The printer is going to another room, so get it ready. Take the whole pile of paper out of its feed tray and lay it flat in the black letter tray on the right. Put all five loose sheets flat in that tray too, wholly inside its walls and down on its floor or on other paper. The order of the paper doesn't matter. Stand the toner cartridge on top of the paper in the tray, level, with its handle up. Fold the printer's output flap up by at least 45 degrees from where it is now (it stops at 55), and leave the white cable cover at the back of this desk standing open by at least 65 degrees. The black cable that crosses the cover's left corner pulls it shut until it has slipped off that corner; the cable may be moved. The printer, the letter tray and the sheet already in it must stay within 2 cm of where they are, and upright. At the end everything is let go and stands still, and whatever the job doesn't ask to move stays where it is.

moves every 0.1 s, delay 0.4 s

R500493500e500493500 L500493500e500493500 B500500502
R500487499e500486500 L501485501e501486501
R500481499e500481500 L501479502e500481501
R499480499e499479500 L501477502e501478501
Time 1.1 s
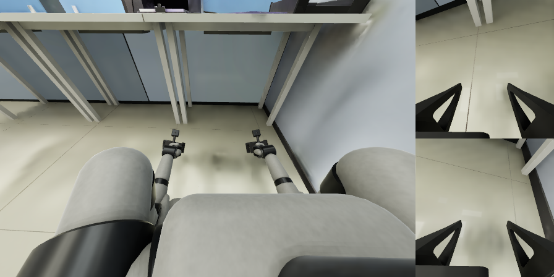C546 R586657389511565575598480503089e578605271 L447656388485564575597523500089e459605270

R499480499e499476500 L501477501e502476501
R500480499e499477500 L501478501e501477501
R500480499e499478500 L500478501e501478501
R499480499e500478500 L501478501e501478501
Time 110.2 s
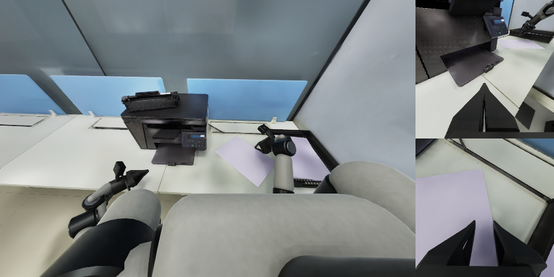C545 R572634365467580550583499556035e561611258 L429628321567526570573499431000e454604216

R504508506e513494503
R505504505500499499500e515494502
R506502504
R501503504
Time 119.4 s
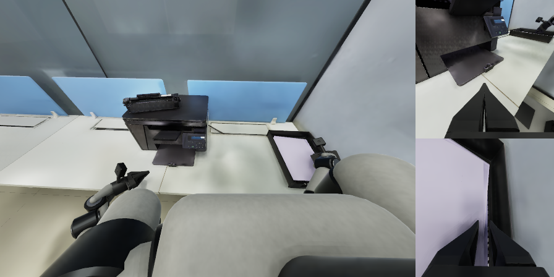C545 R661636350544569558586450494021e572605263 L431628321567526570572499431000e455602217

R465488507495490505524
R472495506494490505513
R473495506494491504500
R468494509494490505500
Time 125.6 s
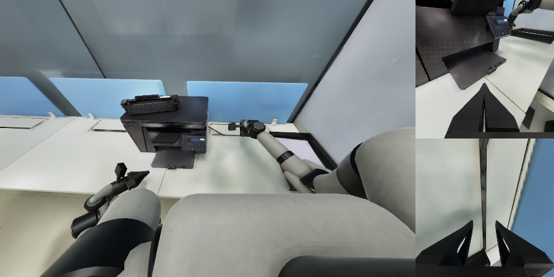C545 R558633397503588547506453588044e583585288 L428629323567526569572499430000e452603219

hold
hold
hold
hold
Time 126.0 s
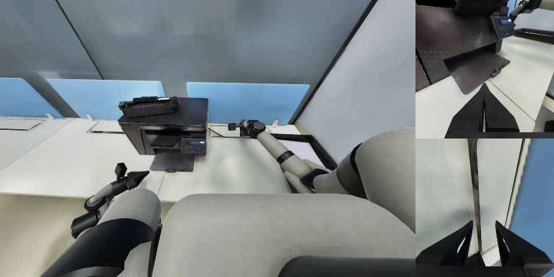C546 R559633395503588547506453588044e584586285 L429629322568526569571499430000e452603217

R501504503
R502508505
R503508506501499500500
R502501505
R503499506
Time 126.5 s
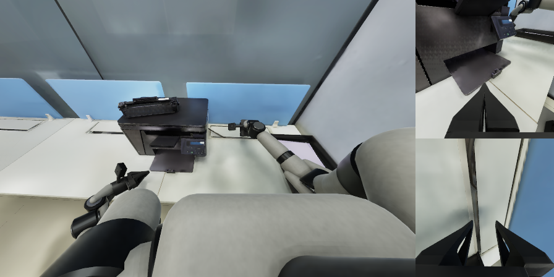C546 R556632394504588547507453588044e580584284 L425627322568526568571499430000e448601217

R503500507
R503502506
R502502506
R502502506
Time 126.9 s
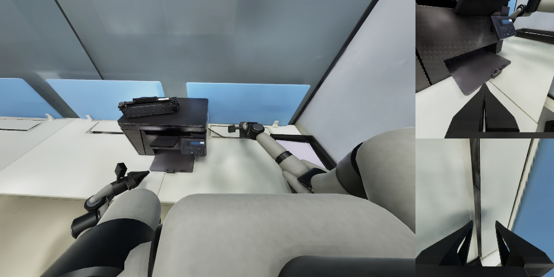C546 R556636394504589546505454589044e578584285 L425627322568526568571499430000e448601217

R502498505
R502496504
R501495504
R501495504
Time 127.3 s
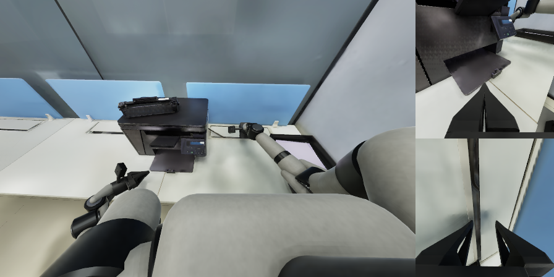C546 R556639396504589546505454589044e577584286 L425627322568526568571499430000e448601217

R501496503
R502496503
R501497502
R500498501
R500498500
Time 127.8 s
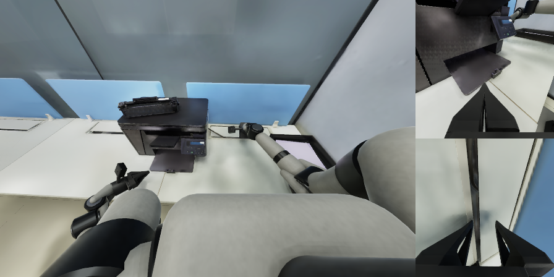C546 R557639396504589546505454589044e576584286 L425627322568526568571499430000e448601217

hold
hold
hold
hold
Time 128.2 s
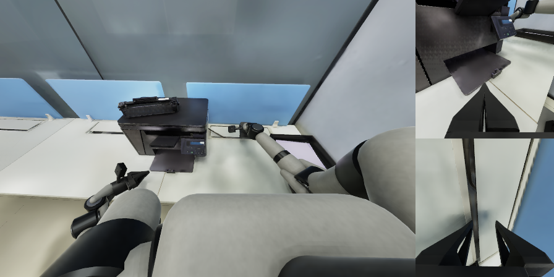C546 R557638397503588547505453588044e576584287 L425627322568526568571499430000e448601217

R500503503
R499507507
R498509507
R497506506
R499505506
R501506506
R500507506
R499507505
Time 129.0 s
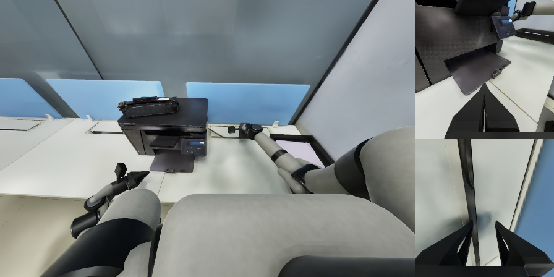C546 R557642399503588547506453588044e574584288 L425627322568526568571499430000e448601217

R499501504504499499500
R500494502508499499500
R499491501511500499500
R500490502513500499500
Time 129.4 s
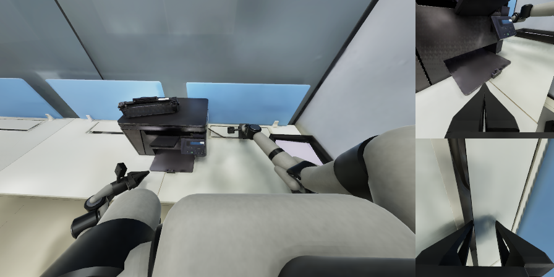C546 R557645401503588547506453588044e572583290 L425627322568526568571499430000e448601217

R501489503516500498500
R501487504519500498500
R500486506520500498500
R500485509520500498500
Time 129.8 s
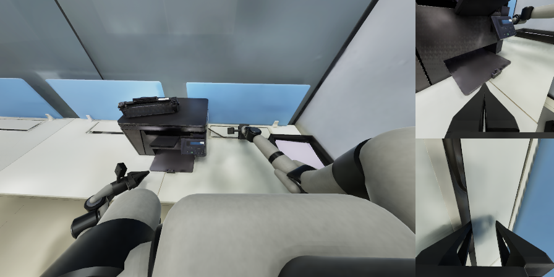C546 R557644402503582556506443582045e572586287 L425627322568526568571499430000e448601217

R501484511518500498500
R501482513516500499500
R501480514515500499500
R500479515515500499500
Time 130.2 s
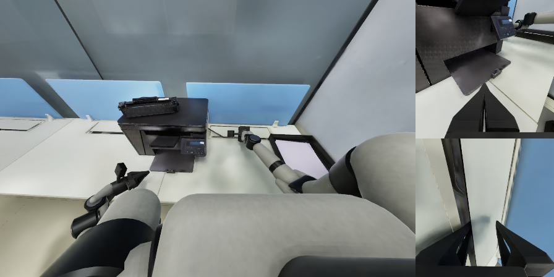C546 R557642403504567574504425567046e572591282 L425627322568526568571499430000e448601217

R499482511510500499500
R498485508505500499500
R498485507503500499500
R499485507503500499500
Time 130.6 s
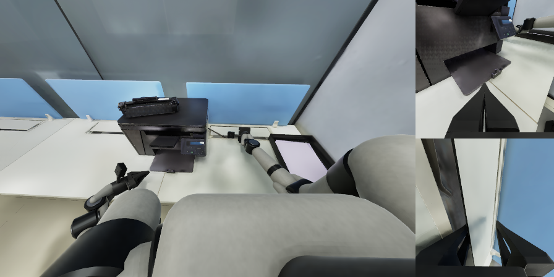C546 R557640405505551586503414551046e570593280 L425627322568526568571499430000e448601217

R498485507
R498485507503500500500
R498486506
R499487506
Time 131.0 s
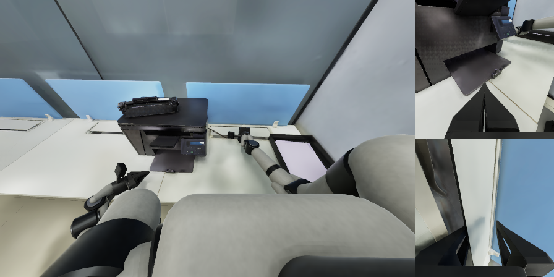C546 R557640406506548588503412548046e569593281 L425627322568526568571499430000e448601217

R499488505
R499488505
R499490504
R499492503
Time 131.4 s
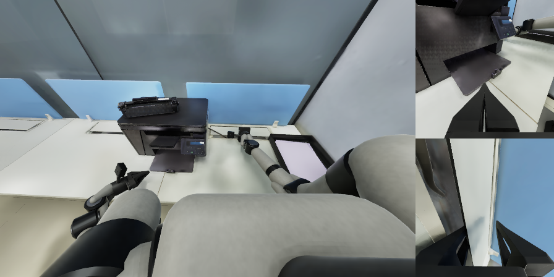C546 R557639407506547588503412547046e569593281 L425627322568526568571499430000e448601217

R499492503
R499492503
R499492503
R499492503
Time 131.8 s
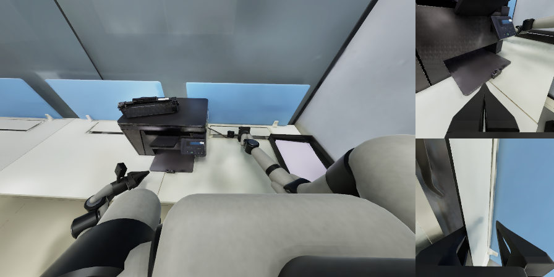C546 R557638407506547588503412547046e569592281 L425627322568526568571499430000e448601217

R499492503
R500492503
R499492503
R499492503
R499492503
R500485503e501490501 L500492500e500492500
R499478503e501483501 L500485500e500485500
R499473503e501478501 L500479500e500480500
R499472503e501477501 L500478500e500478500
R499471503e501476501 L500478500e500477500
R499470503e501476501 L500477500e500477500
R499470503e501476501 L500477500e500477500
R499472502e500477500 L500477500e500477500
